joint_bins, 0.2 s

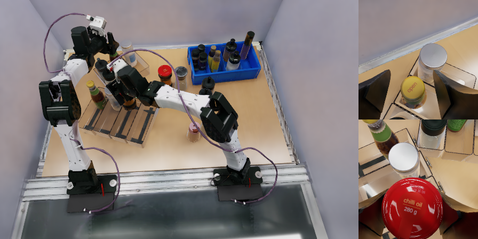R joints 55 116 97 -11 9 5, 347 159 183, 60 62 -51, 71 -70 0, 66. L joints -1 123 98 10 24 7, 624 231 193, 87 -42 -26, -44 -90 0, 65. Camera -200 -49 955, 46 -2 -89, -6 -100 0

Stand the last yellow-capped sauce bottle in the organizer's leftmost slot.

128 129 129 126 128 128 144 128 129 128 127 129 128 188
